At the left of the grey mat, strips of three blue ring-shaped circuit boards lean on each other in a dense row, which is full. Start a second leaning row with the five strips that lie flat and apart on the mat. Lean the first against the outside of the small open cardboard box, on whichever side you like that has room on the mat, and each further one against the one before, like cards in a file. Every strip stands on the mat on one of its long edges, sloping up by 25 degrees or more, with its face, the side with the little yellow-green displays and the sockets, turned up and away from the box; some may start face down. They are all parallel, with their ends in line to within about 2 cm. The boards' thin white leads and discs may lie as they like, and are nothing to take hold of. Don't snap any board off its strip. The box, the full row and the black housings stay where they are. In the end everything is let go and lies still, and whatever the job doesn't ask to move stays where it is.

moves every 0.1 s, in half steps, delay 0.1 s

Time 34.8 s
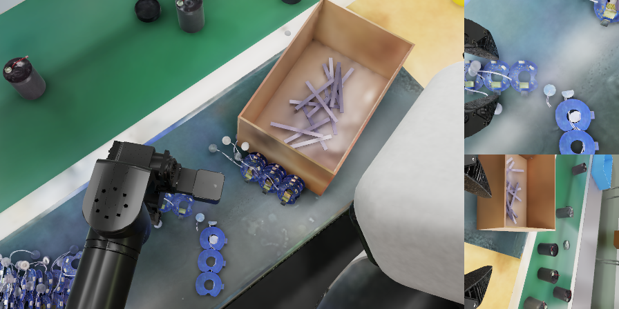C571 R600687373429558540551502586093e638667266 L464741310500600500480500402053e455661225

L498500499500500500492
L500500500500500500492
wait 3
L500494500
L500488500
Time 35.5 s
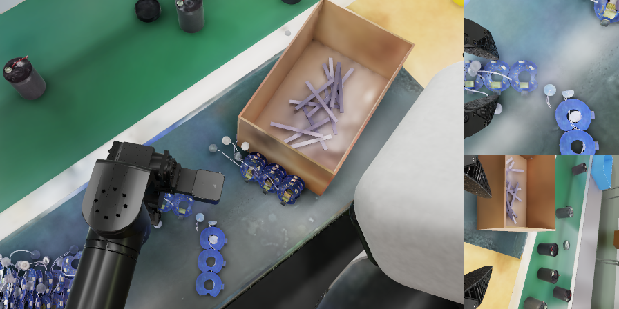C571 R600687373429558540551502586093e638667266 L464741310500600500480500402053e455661224

L519476503509504494490
L536466507518508491490
L567464504534514482490
L595462506546520475490
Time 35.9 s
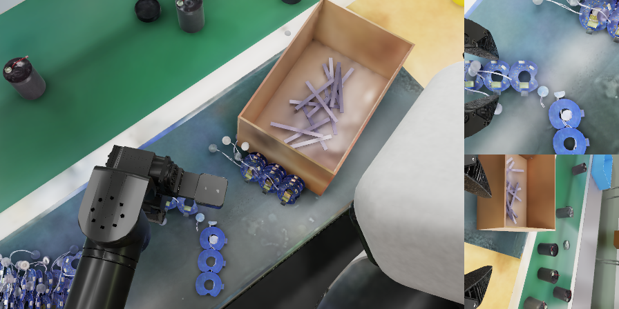C571 R600687373429558540551502586093e638667266 L471735312508599515475516405053e454659217

L615470500555524472490
L631476501564526469490
L633494495562524472490
L629504495560520475490
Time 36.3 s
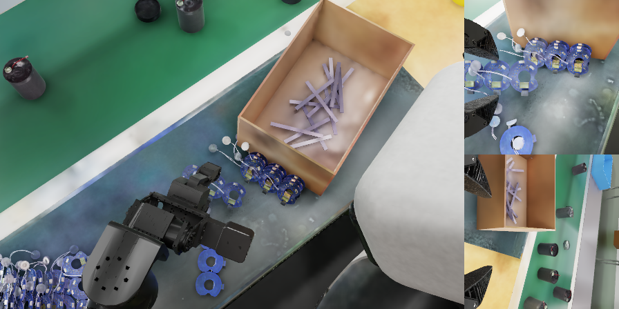C571 R600687373429558540551502586093e638667266 L496729316532578554468562429053e455658201

L609516499549516480490
L588528499534512485490
L558528507521506490490
L538526508509504494490
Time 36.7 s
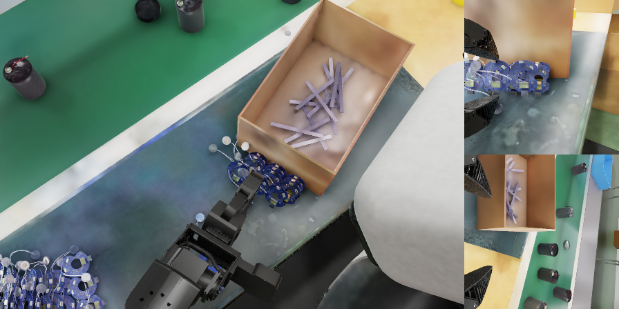C571 R600687373429558540551502586093e638667266 L514732317545555570470583454053e460661196

L518516509
L509508508
L506502506500500500514
L505500503500500500507
